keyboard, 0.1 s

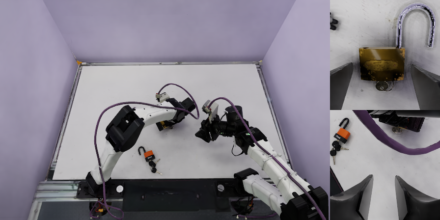R 136 796 369, -74 53 40, 58 22 78, 36. L -3 929 488, -31 81 49, 86 2 52, 88. Camera 953, -1 86 51, 100 2 0

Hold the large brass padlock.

R> x1
